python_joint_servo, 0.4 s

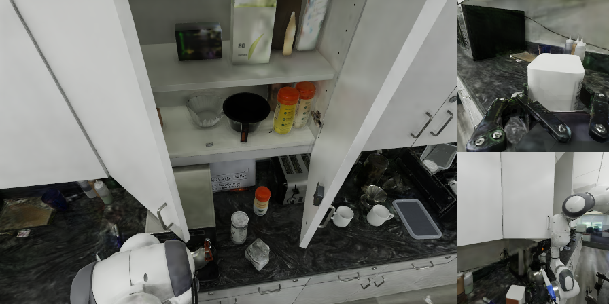R joints 23 63 1 -123 142 92 -7, 443 383 153, 48 87 -10, 88 -48 0, 75. Camera 153 -60 1166, 70 6 -72, 9 -100 0
arm.servo_j([0.403, 1.102, 0.025, -2.149, 2.487, 1.600, -0.118])
arm.gripper.move(0.075)

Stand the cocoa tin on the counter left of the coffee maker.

arm.servo_j([0.412, 1.205, 0.030, -2.057, 2.481, 1.586, -0.129])
arm.gripper.move(0.035)
